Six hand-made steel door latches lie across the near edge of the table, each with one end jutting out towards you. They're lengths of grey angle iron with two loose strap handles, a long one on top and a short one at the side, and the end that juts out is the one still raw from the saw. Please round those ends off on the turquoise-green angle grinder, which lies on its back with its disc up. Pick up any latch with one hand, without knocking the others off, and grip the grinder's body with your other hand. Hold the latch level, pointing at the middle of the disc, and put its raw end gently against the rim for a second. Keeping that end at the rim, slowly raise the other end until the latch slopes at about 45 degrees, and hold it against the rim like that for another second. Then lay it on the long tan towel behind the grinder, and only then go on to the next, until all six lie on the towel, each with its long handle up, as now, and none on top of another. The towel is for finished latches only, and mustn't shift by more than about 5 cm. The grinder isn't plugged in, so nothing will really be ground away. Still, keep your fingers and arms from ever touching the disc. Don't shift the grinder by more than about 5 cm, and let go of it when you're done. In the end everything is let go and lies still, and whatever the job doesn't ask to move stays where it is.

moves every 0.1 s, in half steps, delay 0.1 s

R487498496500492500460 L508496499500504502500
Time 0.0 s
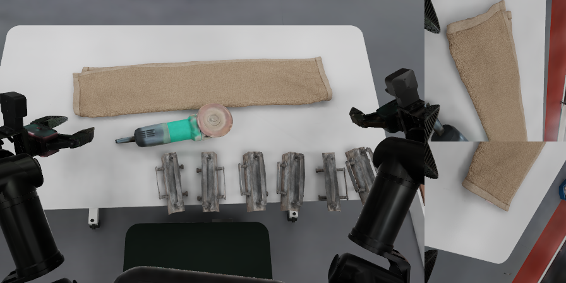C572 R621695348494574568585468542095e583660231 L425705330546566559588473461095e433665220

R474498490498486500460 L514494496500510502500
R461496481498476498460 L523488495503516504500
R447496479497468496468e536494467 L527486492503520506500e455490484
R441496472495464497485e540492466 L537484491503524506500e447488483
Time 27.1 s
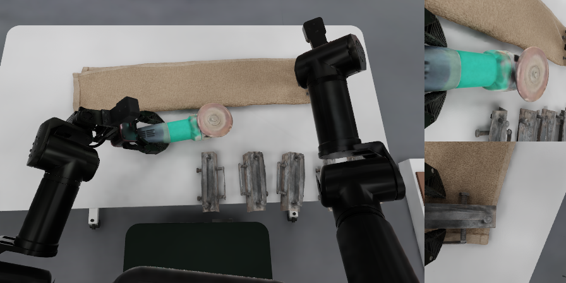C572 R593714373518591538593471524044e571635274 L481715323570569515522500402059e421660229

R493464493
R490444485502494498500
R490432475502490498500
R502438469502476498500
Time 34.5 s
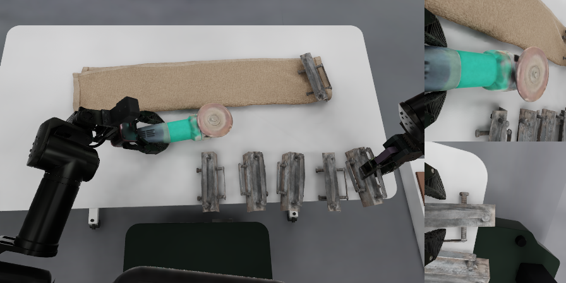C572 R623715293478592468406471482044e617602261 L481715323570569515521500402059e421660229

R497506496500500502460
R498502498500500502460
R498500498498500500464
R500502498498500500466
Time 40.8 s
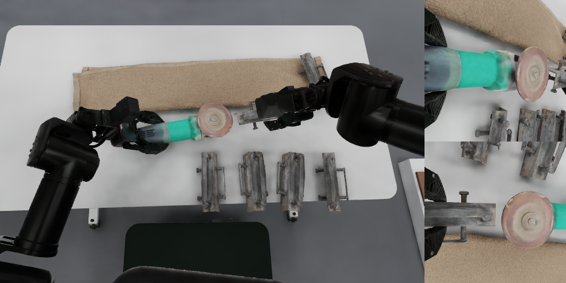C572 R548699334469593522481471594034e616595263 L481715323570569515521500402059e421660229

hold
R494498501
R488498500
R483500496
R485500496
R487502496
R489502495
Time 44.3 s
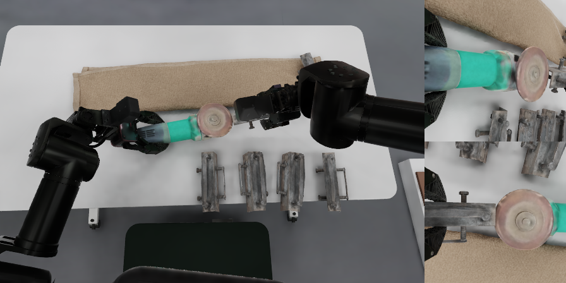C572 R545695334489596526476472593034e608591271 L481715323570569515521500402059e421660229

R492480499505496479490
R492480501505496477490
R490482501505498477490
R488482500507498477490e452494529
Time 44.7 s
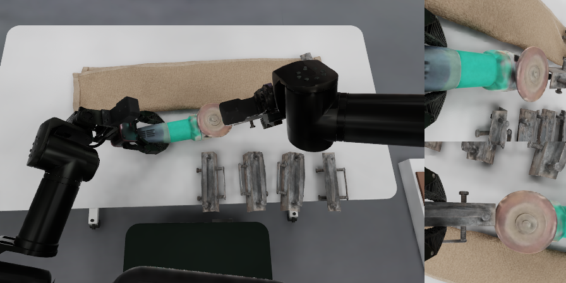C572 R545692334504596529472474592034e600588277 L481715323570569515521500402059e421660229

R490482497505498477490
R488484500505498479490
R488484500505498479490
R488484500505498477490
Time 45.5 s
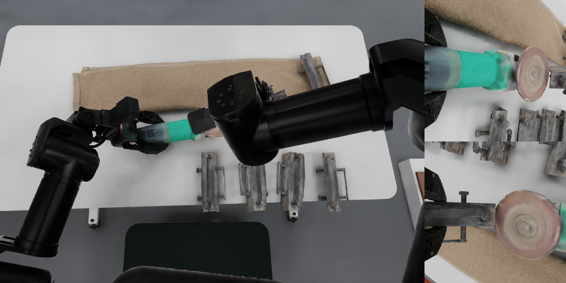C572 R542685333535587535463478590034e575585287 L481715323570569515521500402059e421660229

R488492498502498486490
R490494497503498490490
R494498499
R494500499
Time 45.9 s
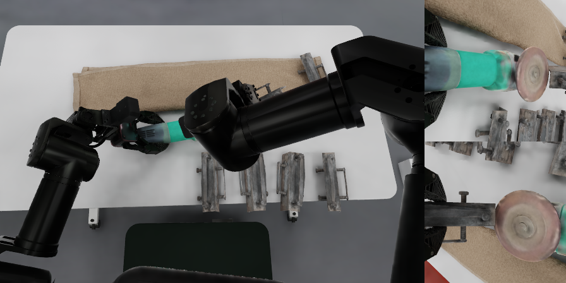C572 R541684333540584537462479590034e568584288 L481715323570569515521500402059e421660229

R496502499
R496502499
R496502499
R496502499
R496502499
R496502499
R496502499
R496502499
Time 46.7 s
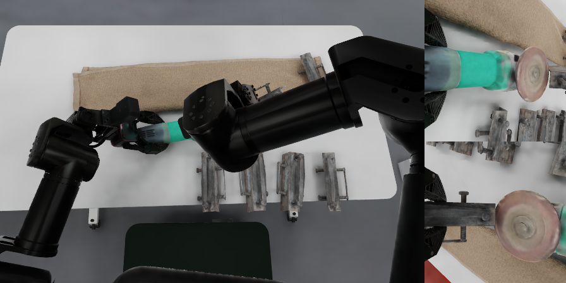C572 R541684333540584537462479590034e568584288 L481715323570569515521500402059e421660229

R496502499
R496502499
R496502499
R496502499
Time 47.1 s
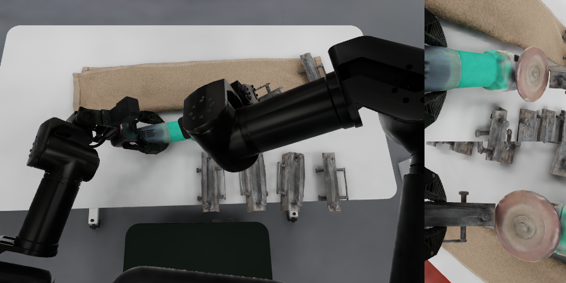C572 R541684333540584537462479590034e568584288 L481715323570569515521500402059e421660229

R496502499
R496502499
R496502499
R496502499
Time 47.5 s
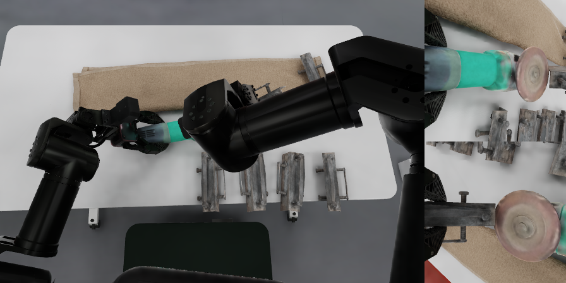C572 R541684333540584537462479590034e568584288 L481715323570569515521500402059e421660229

R496502499
R504492501498502502490
R512484502499506504490
R524480513497516510490
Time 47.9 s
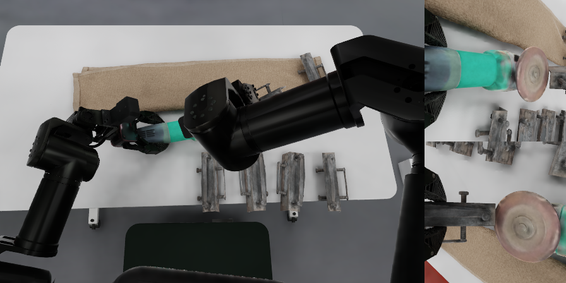C572 R541684332539585535463481591034e570583287 L481715323570569515521500402059e421660229

R536476525498524514490
R542482537501532518490
R538490537501536522490
R533500536501538524490
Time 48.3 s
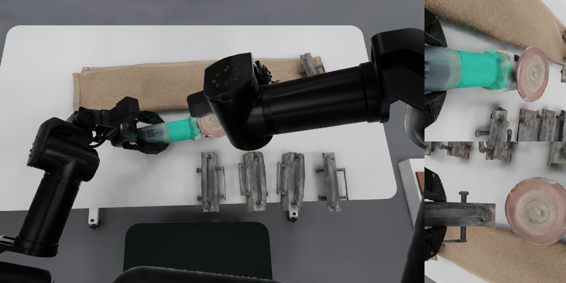C572 R546682336533591526482479596034e578584286 L481715323570569515521500402059e421660229

R533504536501536524490
R531506534503536524490
R533506534505536522490
R533508532505536522490e531528490
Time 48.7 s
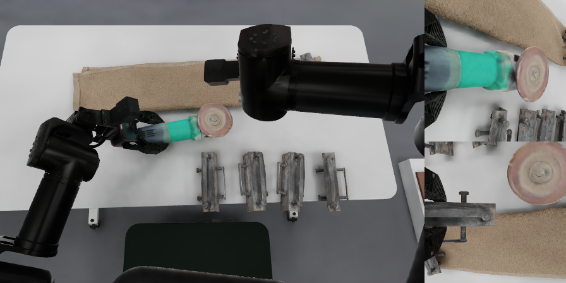C572 R551683343521596520512477597034e587591283 L481715323570569515521500402059e421660229

R533508532507536523490
R533506534509536523490
R533510532509538521490
R534514529509538519490
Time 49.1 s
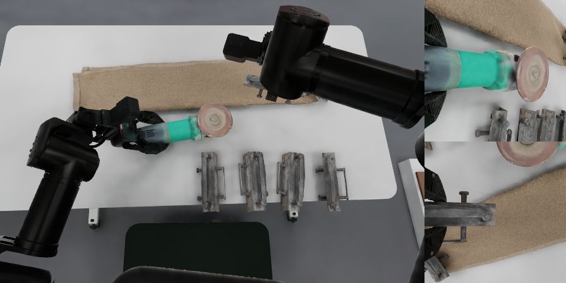C572 R555685350510597523538475589034e592599281 L481715323570569515521500402059e421660229

R534518529510538517490
R534522529510538515490
R532524528510540513490e497540492
R532528526507540509490e487538496
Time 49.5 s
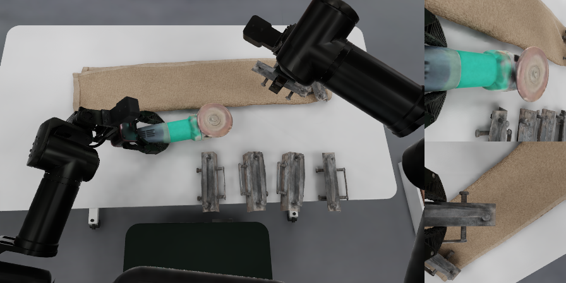C572 R560689357507595529562473573034e592609279 L481715323570569515521500402059e421660229

R530528528507540509490
R528534528507540507490
R529540522505540505490
R525544523504540501490
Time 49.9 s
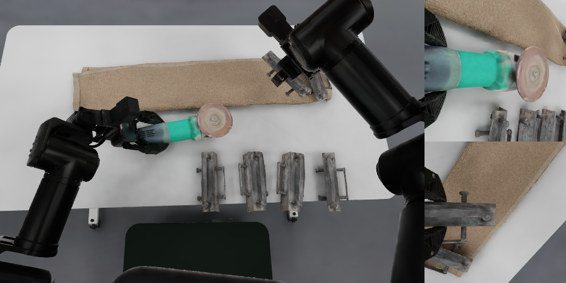C572 R565693363510594533579472555034e586616279 L481715323570569515521500402059e421660229

R526544525504542501490
R521552521504538501490e453508511
R519554518502530502490e461498512
R522542513500524498490
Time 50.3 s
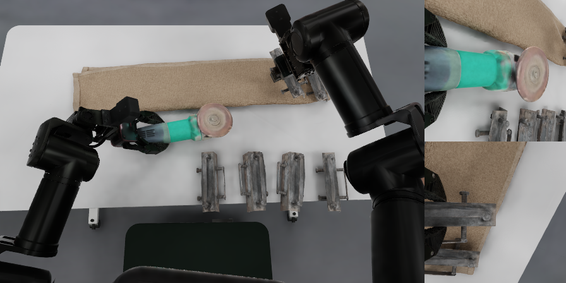C572 R569704368517593533591472531034e577621280 L481715323570569515521500402059e421660229

R514530510502514498490
R505526505500506500490
R508524501
R512520498
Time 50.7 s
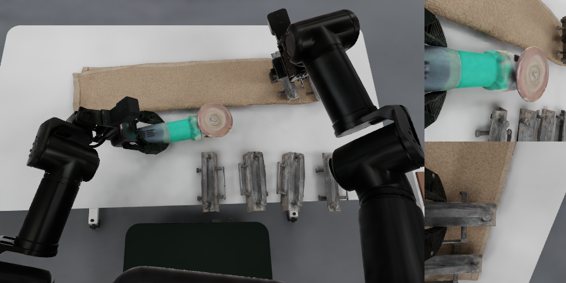C572 R569711370519593532593473525034e572621281 L481715323570569515521500402059e421660229

R508510503501502496490
R510510501
R508514499e493490505
R510516497498502498490e491488507
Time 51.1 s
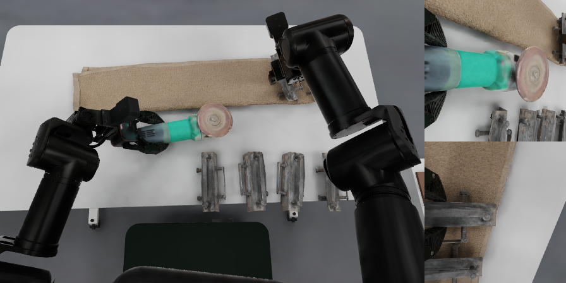C572 R568713371519592533593472524034e570621282 L481715323570569515521500402059e421660229

R516508500
R516506496
R513504494
R513502494
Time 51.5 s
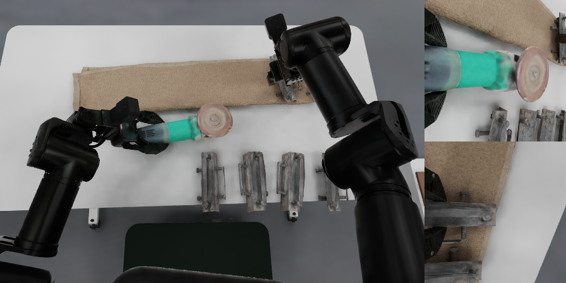C572 R569714371519592533593472524034e569619282 L481715323570569515521500402059e421660229

R513502494
R513502494
R513502494
R511502494
R507502495
R506502497
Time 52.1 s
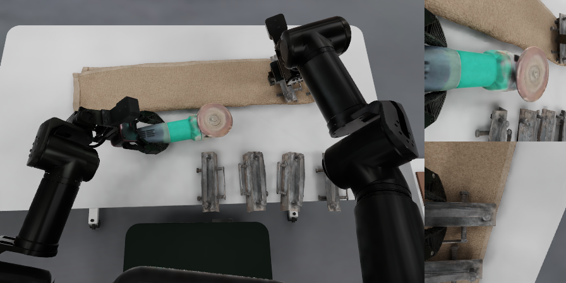C572 R570714371520592532593471524034e569619282 L481715323570569515521500402059e421660229

R506502497
hold
hold
hold
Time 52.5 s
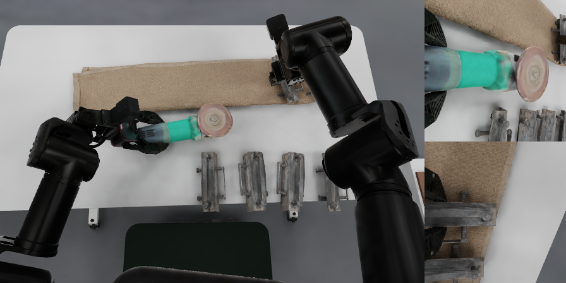C572 R570714371521592532593471524034e569619282 L481715323570569515521500402059e421660229

hold
R498502498500500500514
R498500500500500500511
R498500500500500500510
R497498505
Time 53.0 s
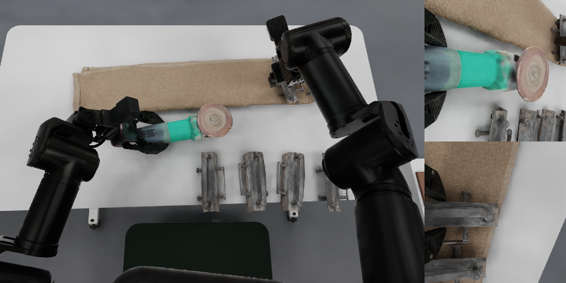C572 R571715370521593532593471524044e569620282 L481715323570569515521500402059e421660229

R497496505
R496496503
R498498502
R493482497
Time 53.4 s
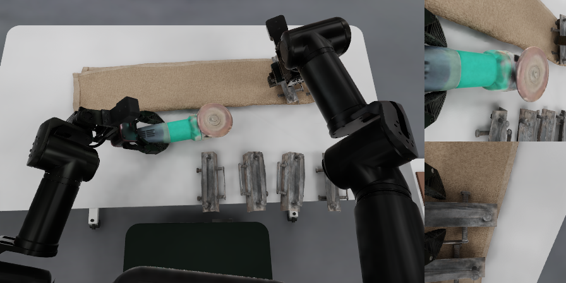C572 R570714370522592532592470524044e571620282 L481715323570569515521500402059e421660229

R491466493
R486444488501496504500
R485430480501492504500
R494436475503478506500
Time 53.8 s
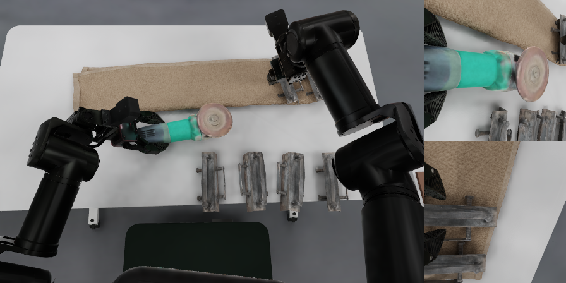C572 R568703368520593532592471526044e578620280 L481715323570569515521500402059e421660229

R499450468501466508500
R519468461501462506500
R521472465501462506500e604456465
R526476468501462504500e596444466
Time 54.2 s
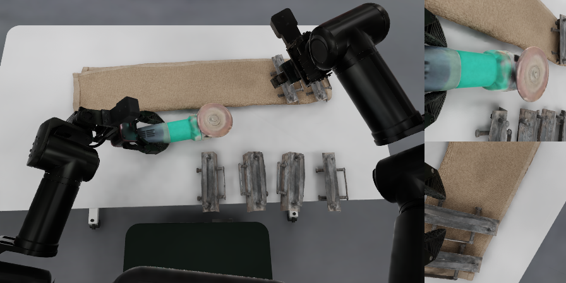C572 R566696361503593536584479550044e594617274 L481715323570569515521500402059e421660229

R528474470501462504500
R526478470501462504500
R526482468499462504500
R524484468497462505500
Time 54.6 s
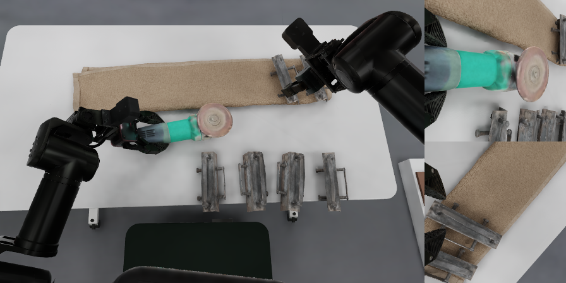C572 R569692354488593533568483572044e609608267 L481715323570569515521500402059e421660229

R524484468497462505500
R522488467497462505500
R522490467497462505500
R522494467494462503500
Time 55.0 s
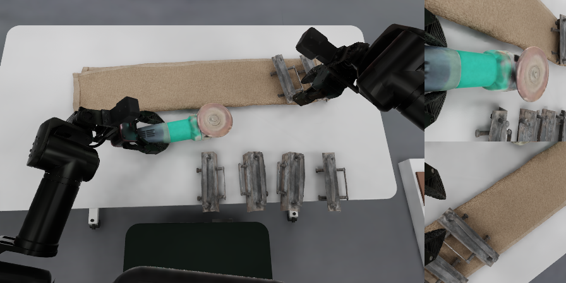C572 R572689346473594523541489590044e618602260 L481715323570569515521500402059e421660229

R522496467494464503500
R522498469494464503500
R524500468494464503500
R522502469494464501500
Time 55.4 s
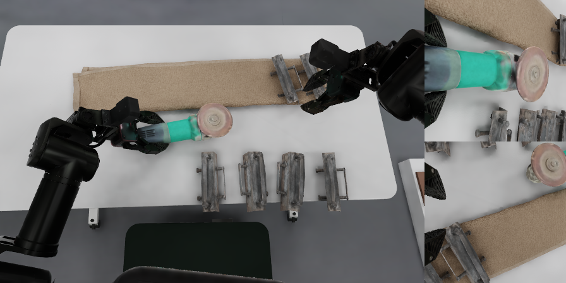C572 R574689340466593512518494598044e621601256 L481715323570569515521500402059e421660229

R522502469492464501500
R520500469492464501500
R520500471494464499500
R516502469492462499500e493516505
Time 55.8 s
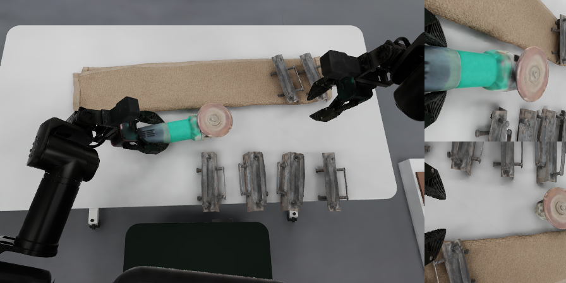C572 R578688332465593495486500599044e621601256 L481715323570569515521500402059e421660229

R516502469492462499500e491518509
R514506468492464501500
R514504468492464499500
R516504469492464497500
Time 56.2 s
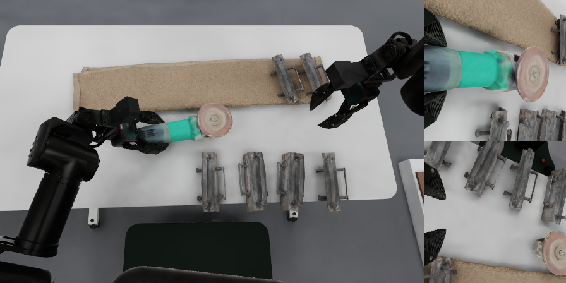C572 R581688326468593482463505593044e619603258 L481715323570569515521500402059e421660229

R514506468492462497500
R514508468492462499500
R513508466492464499500
R515512466492464497500
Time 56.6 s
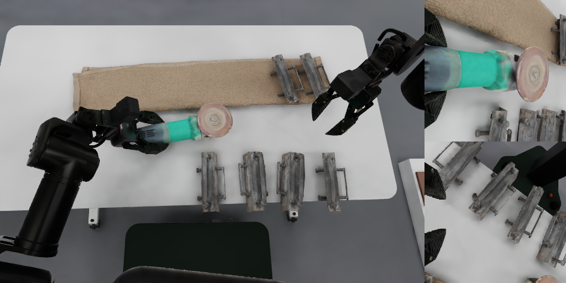C572 R584689319476592468439511578044e615605262 L481715323570569515521500402059e421660229

R513512466490462497500
R511514466490462497500
R512516468490464497500
R513518466490464497500
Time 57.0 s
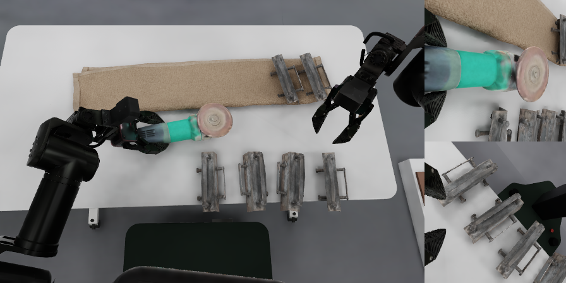C572 R588691311490589456418518554044e609608267 L481715323570569515521500402059e421660229

R511520466490464497500
R511522464487462496500e465504527
R511522464487462496500e465502527
R514514472491466493500
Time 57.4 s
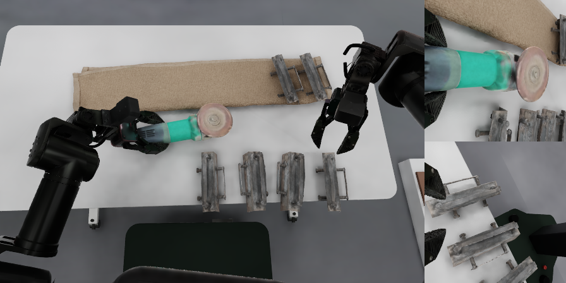C572 R590695305504586449408523531044e604610271 L481715323570569515521500402059e421660229

R511512478493472495500
R507512481493476497500
R504510485496488499500
R504508487497490496500e490484512
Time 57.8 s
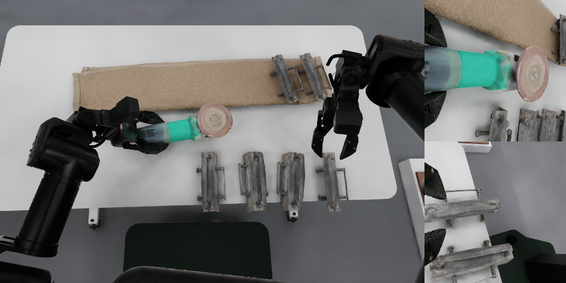C572 R592697301514584447405526515044e601611273 L481715323570569515521500402059e421660229

R504508487497488496500e488480514
R509502491497484494500
R507504489496486499500
R504506487496486499500
